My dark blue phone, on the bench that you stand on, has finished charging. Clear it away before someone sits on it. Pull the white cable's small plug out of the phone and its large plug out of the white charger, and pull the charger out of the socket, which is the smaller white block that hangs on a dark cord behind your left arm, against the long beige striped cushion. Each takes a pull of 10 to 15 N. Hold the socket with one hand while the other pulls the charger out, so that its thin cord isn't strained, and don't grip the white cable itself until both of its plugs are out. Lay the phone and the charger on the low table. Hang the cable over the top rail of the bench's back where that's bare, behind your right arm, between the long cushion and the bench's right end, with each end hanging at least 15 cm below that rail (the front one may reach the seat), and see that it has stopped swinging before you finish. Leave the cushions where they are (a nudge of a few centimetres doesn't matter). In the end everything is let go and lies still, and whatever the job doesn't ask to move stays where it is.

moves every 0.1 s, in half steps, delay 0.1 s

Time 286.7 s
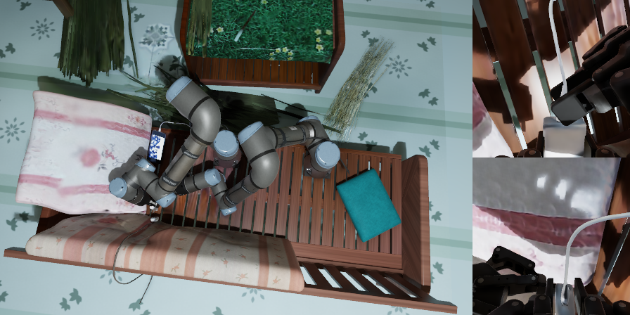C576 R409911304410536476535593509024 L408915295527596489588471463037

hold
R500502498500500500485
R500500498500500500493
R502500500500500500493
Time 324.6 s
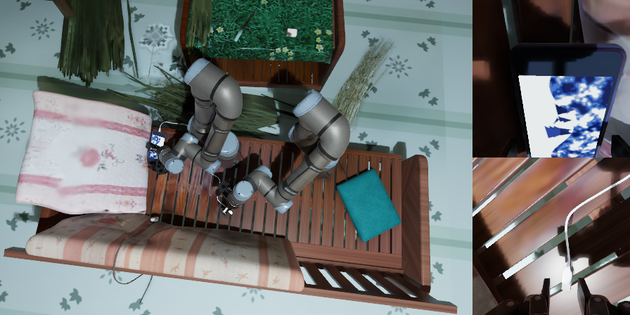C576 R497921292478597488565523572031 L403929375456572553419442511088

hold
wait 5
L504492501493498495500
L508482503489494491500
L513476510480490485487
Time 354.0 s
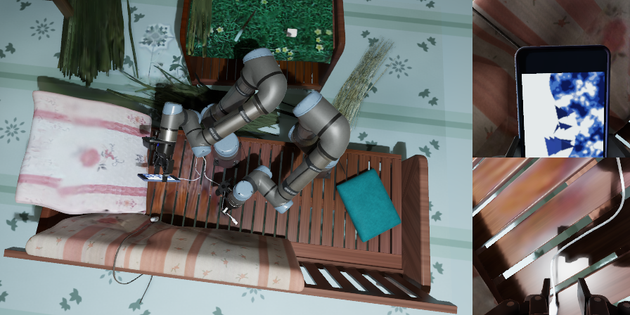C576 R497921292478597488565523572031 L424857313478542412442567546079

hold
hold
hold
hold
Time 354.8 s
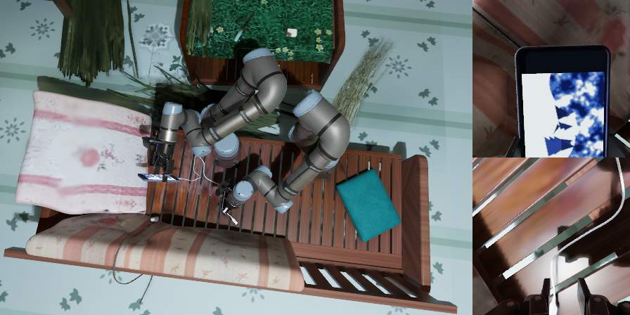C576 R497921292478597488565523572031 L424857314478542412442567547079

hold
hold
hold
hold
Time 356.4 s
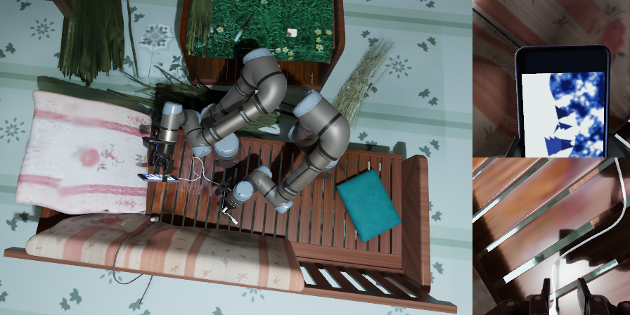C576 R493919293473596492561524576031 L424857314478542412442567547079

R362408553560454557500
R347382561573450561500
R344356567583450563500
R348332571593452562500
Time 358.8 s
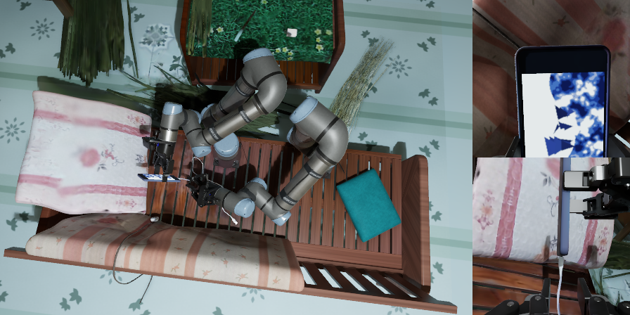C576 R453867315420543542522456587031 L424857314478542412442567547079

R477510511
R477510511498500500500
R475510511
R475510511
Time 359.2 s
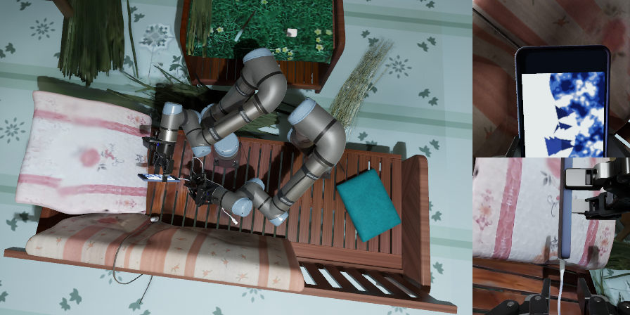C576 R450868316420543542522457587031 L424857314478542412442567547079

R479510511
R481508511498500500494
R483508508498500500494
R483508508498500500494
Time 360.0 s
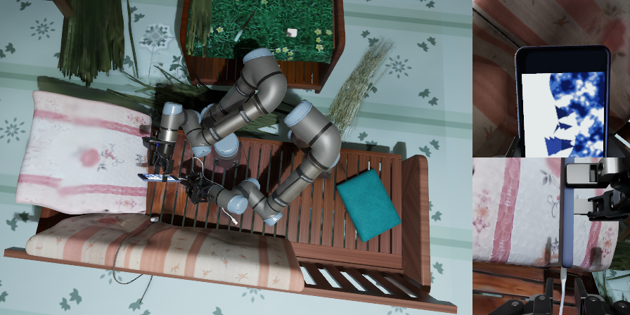C576 R446870318420543541522458588024 L424857314478542412442567547079

R489504506
R491504505
R493504505
R493504505
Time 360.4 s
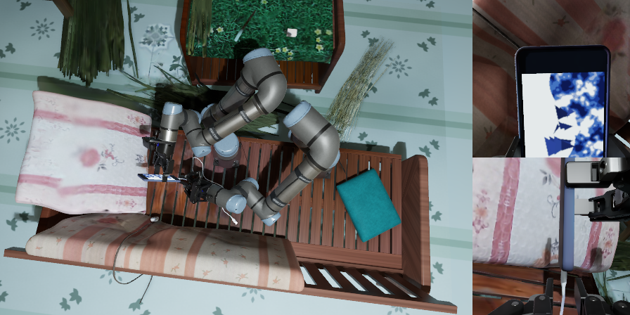C576 R445871318420543541522458588024 L424857314478542412442567547079

R493504505
R493504505
R493502505
R493502505
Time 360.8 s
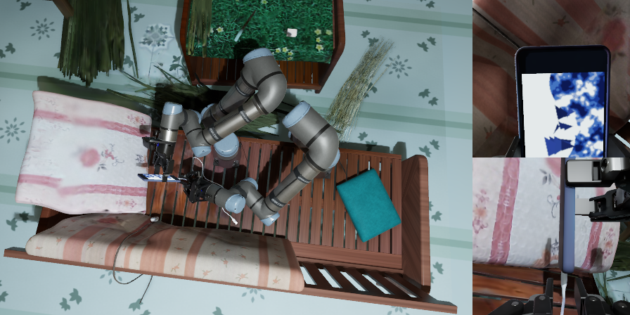C576 R444871319420543541522458588024 L424857314478542412442567547079

R492502503
R492504503498500500500
R492504503
R493504505
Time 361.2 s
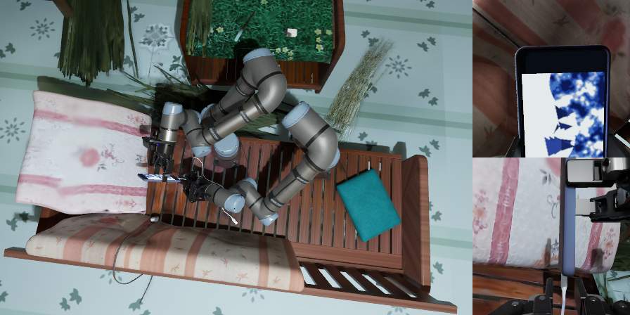C576 R443871319420543541522458588024 L424857314478542412442567547079

R493504505
R495502505498500500476
R496502503500500500476
R498500502500500500476
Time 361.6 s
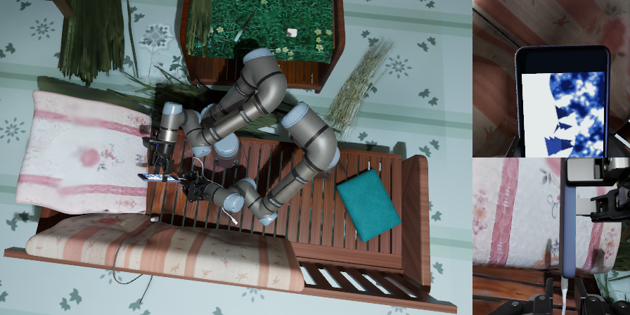C576 R442872320420544541522458588024 L424857314478542412442567547079

hold
R498500502500500500485
R500500502500500500495
R500500502500500500495
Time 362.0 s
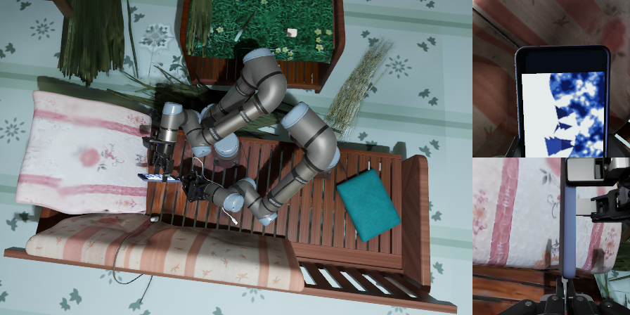C576 R442872320420544541522458588006 L424857314478542412442567547079

R500500502500502500495
hold
hold
hold
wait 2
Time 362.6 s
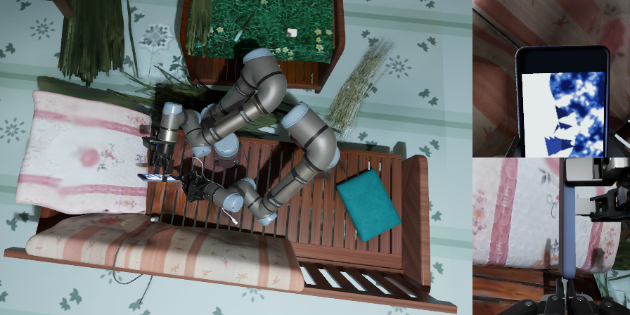C576 R442872320420544542523458588006 L424857314478542412442567547079

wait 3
L500498500
R502502500 L496496499
L494494499
R504502499 L490492497
R504502499 L488488498
R504504499 L490490499
R504504499 L490490499
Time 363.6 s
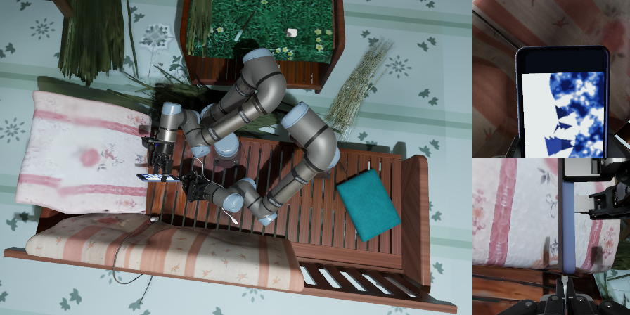C576 R442872320420544542523458588006 L423856313478543412442567547079

R504502499 L492492499
R504502497 L492492499
R504500497 L492492499
R504500499 L492492499
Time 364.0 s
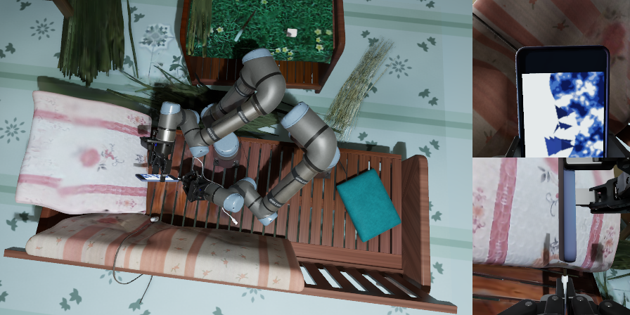C576 R443873320420544542523458588006 L422855313478542412442567547079

L494494499
R502500500 L494494499
L494496499
R500502500 L494494499
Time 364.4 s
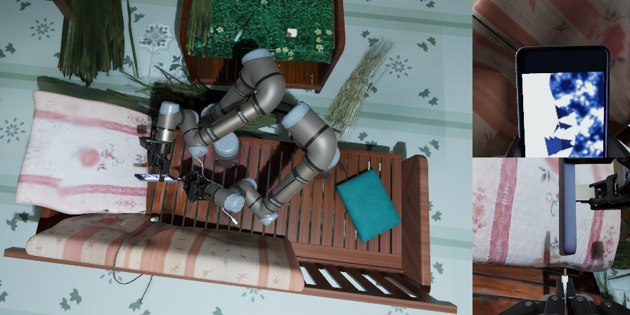C576 R443873320420544542523458588006 L421855313478542412442567547079

L494494499
L494494499
R500502500 L494494499
R502502500 L494494499
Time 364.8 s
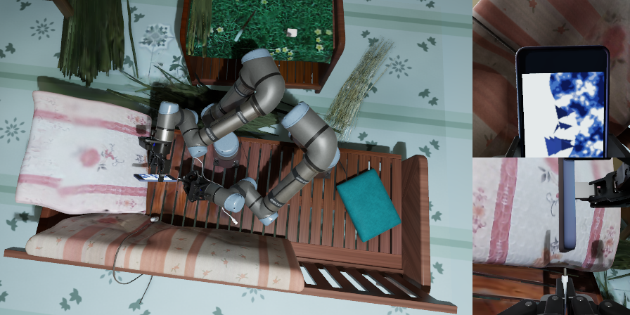C576 R443873320420544542523458588006 L421854313478542412442567547079

R502504502 L492494499
R502504502 L492494499
L494494499
L496496499
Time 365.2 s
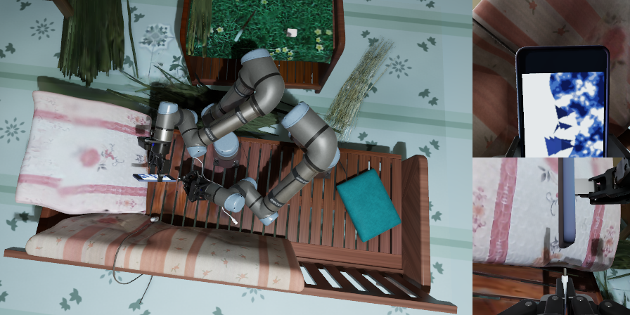C576 R443873320420544542523458588006 L420854313478542412442567547079

L498498500
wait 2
L484496504502502500490
L448492519508514499490
L395484546518528496490
L336478587527548490490
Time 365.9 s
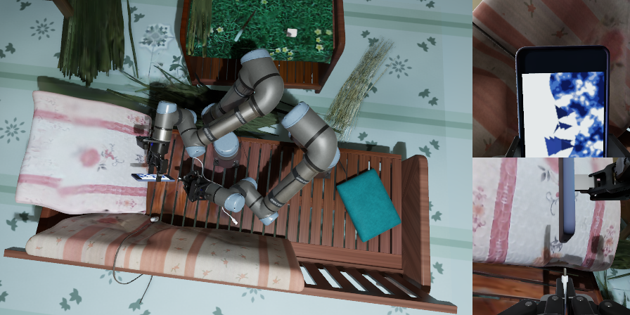C576 R444873320420544542523458588006 L416853314476544413444566549079

L284468636539566487490
L319474621533556488490
L299468668538566485490
L294462721546576480490
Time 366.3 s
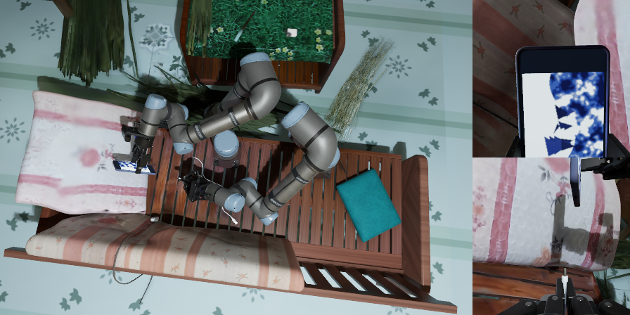C576 R444873320420544542523458588006 L393850328459557428461560570079

L336470690538562483490
L335462744544572480490
L386472689532554484490
L389462743539562479490
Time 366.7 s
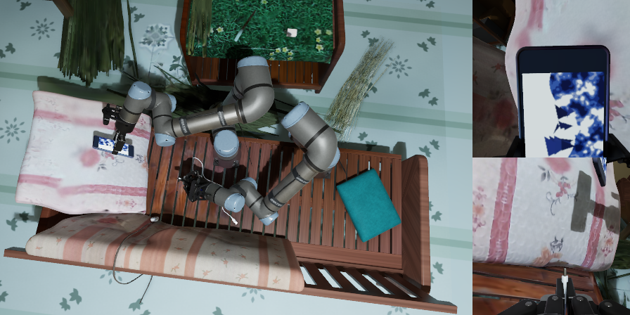C576 R444873320420544542523458588006 L372845353447571453488549586079

L422470688530548484490
L428460742538558479490
L445452782543564474490
L461460733535552477490
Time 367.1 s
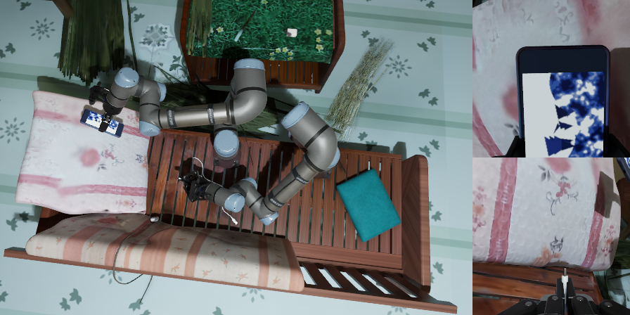C576 R444873320420544542523458588006 L362841379445580476512536593079

L480454755539554475490
L501452746537550473490
L513452732533546475490
L517460689527538478490
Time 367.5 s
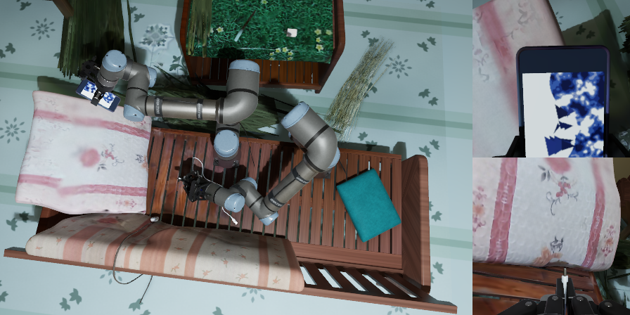C576 R444873320420544542523458588006 L359836409452587501536518592079

L517472629518526485490
L512482577511516490490
L507490539505508495490
L505496520
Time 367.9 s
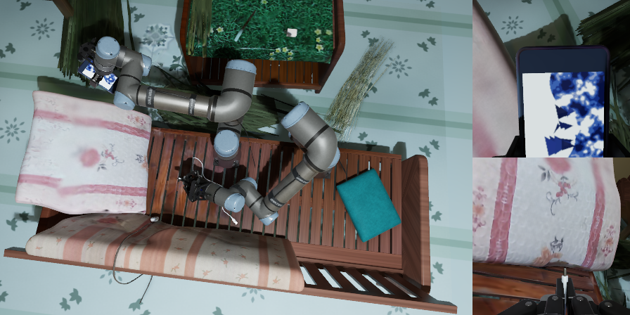C576 R444873320420544542523458588006 L361832424458590512546509588079

L501498510
L501500506
hold
hold
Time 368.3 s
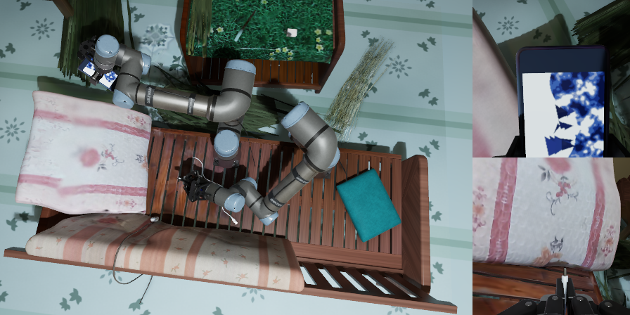C576 R444873320420544542523458588006 L361832426458590513546509588079

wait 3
L503502506
L508506531500506498490
L521514568499512496490
L538526616499520492490
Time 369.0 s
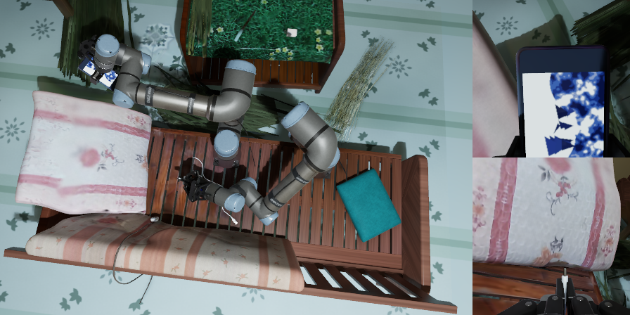C576 R443873320420544542523458588006 L362833428459590514548508588079

L563536665499528490490
L591546710498536486490
L624558750496544484490
L606546702496536486490
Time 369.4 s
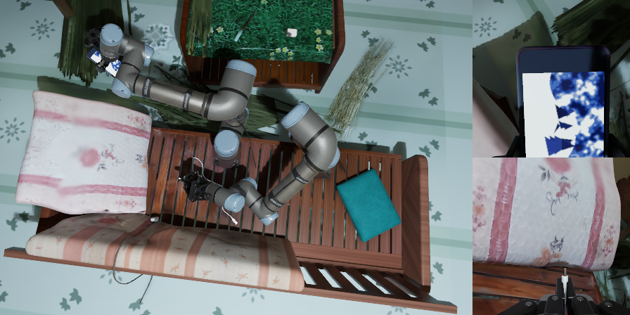C576 R443873320420544542523458588006 L369837448465592518558506581079

L637554724494542485490
L674562741492546483490
L647552694492538487490
L693562718490544485490
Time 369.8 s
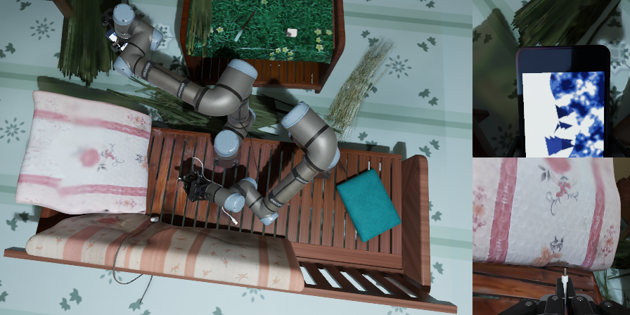C576 R443873320420544542523458588006 L386844476475594521572504569079

L651548659493532491490
L702560685490540489490
L660546638493530491490
L720560664488540489490
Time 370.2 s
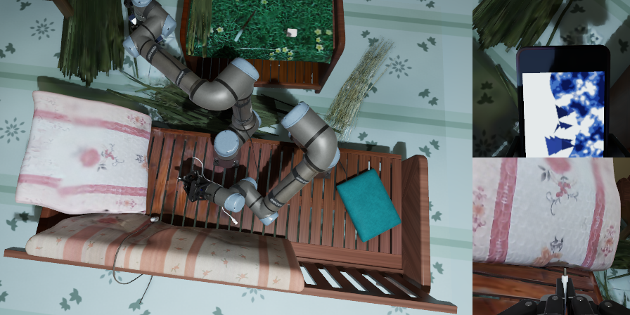C576 R443873320420544542523458588006 L407850498482596522582502557079

L674546624491532491490
L738562646487540490490
L688548608491532493490
L753564623487540492490
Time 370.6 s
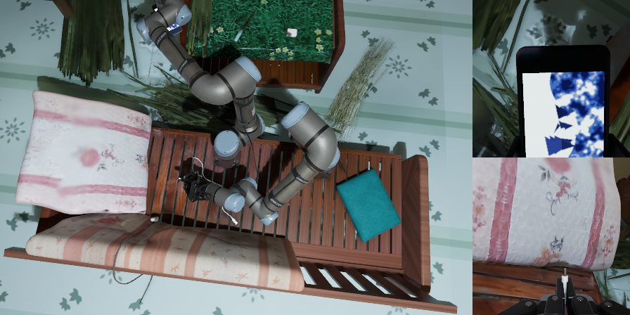C576 R443873320420544542523458588006 L431857515489598519590501544079

L698550590489530495490
L761564598485540494490
L703550570489530495490
L764562569485538496490
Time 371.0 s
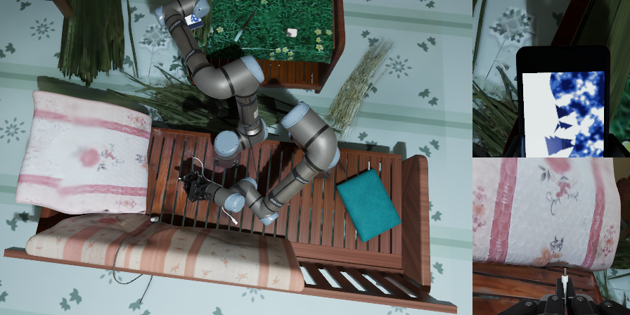C576 R443873320420544542523458588006 L459864527495599516595500530079

L704548549490530497490
L760560544486536498490
L700546530490528499490
L747558521488534500490
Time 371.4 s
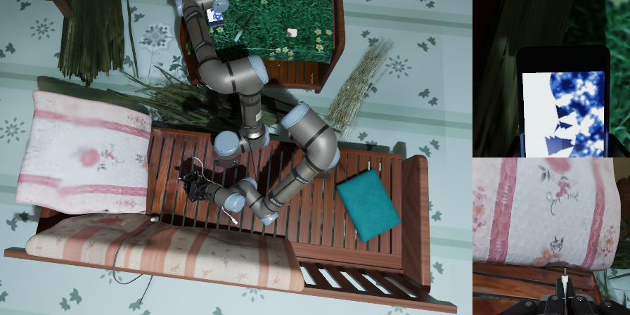C576 R443873320420544542523458588006 L487870533498599511599500517079

L778566509486538500490
L728554502488532500490
L745558489488534500490
L739558476488532502490
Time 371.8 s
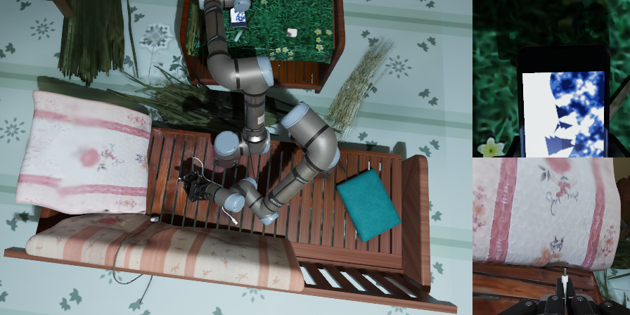C576 R443873320420544542523458588006 L516877535500600507600500503079

L732556469488532502490
L707550464488528502490
L657538469492522503490
L604526478494514503490
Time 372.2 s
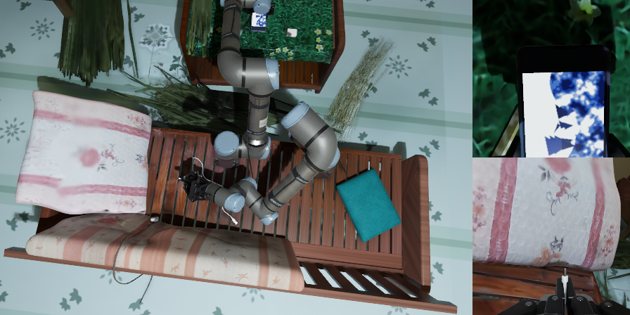C576 R443873320420544542523458588006 L542883531500600502600500490079

L559516486496508503490
L529508492
L514504496
L506502497
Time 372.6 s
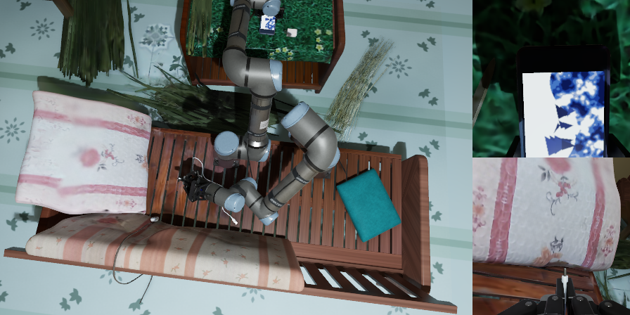C576 R443873320420544542523458588006 L550885530499600501599501487079

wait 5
L498506500
L498510500
L498516500
L498520500
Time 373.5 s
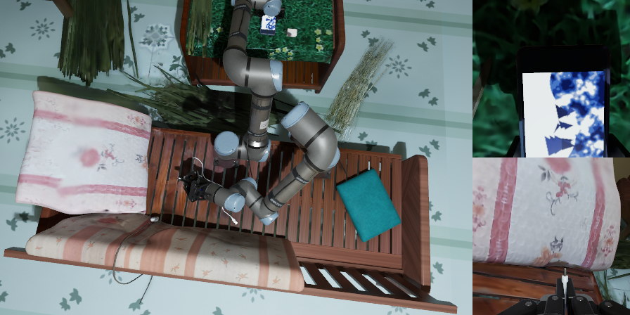C576 R443873320420544542523458588006 L550886529499600500599501487079

L498518500
L498516500
L498516500502500500490
L498516500
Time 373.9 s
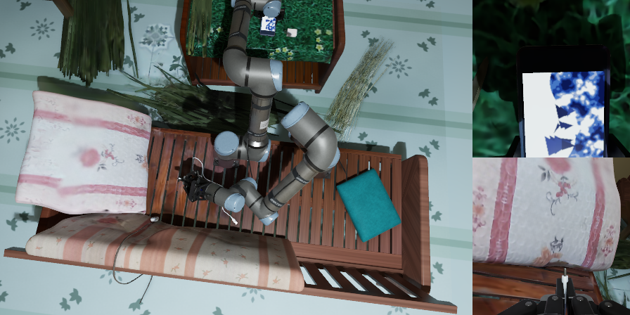C576 R443873320420544542523458588006 L550887530499600500599501487079

L498514500
L498512500
L500510500
L500510500
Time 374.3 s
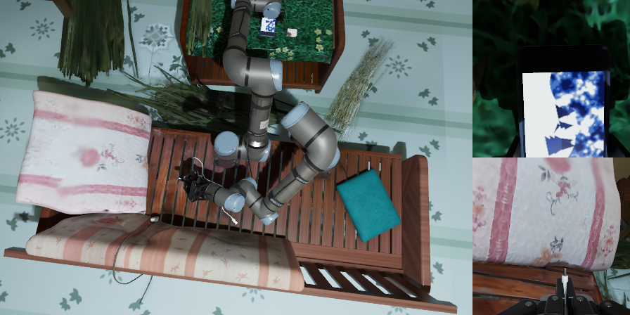C576 R443873320420544542523458588006 L550889530499600501599502487079

L500510500
L500510500
L498510500
L498510500
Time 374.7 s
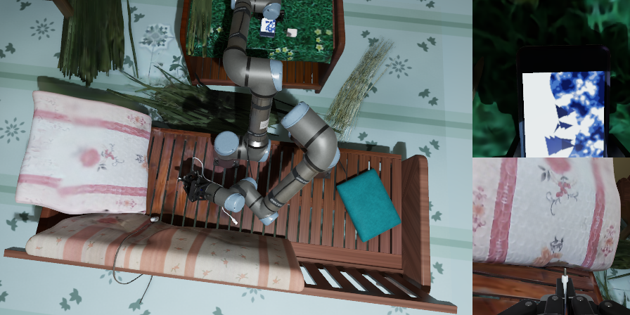C576 R443873320420544542523458588006 L550890530499600501599502487079

L498508500
L500508500
L500510500
L500510500
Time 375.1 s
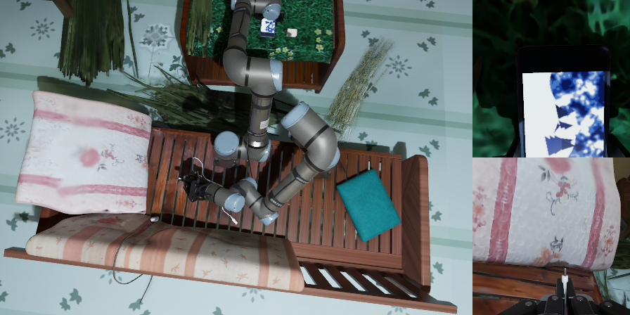C576 R443873320420544542523458588006 L550891530499600501599502487079

L500510498
L500510498
L498508498
L498506500
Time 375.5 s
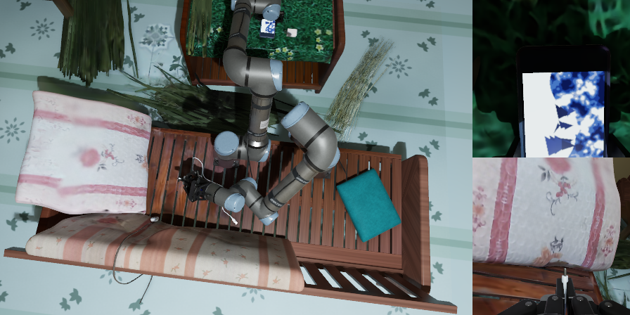C576 R443873320420544542523458588006 L550892530499600501599502487079

hold
hold
hold
L500502500500500498514
L500502500500500498509
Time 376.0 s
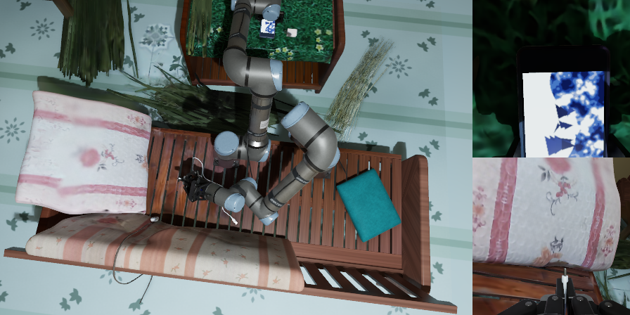C576 R443873320420544542523458588006 L550892530499600501599502487079

L500502500500500498509
L500502500500500500509
L500502500500500500509
hold
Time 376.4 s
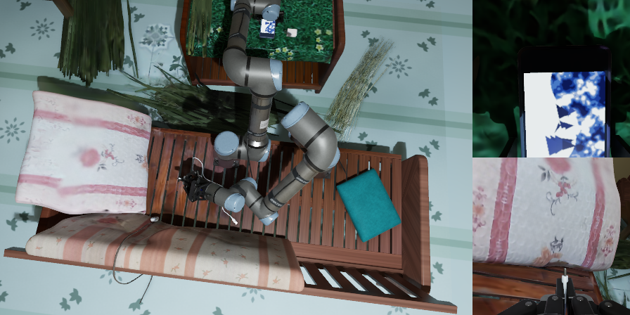C576 R443873320420544542523458588006 L550892530499600501599501487088

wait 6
L500492498
L498484498
L498472500
L498460500
L498460502
L498456502
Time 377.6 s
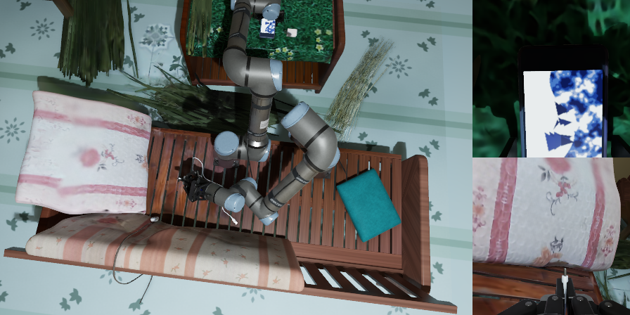C576 R443873320420544542523458588006 L550890529499600501599501487088

L500454500
L500460500
L500460500
L498462500
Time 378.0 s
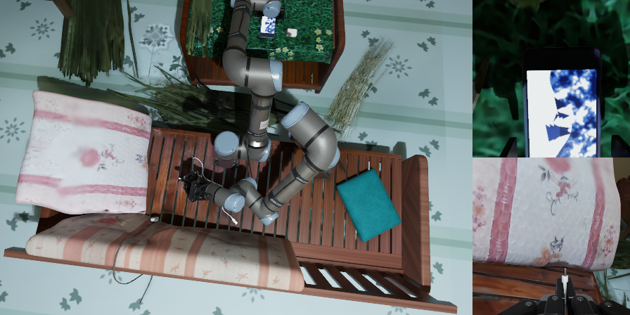C576 R443873320420544542523458588006 L550886529499600501599501487088

L498470502
L498476502
L498484502
L498488500
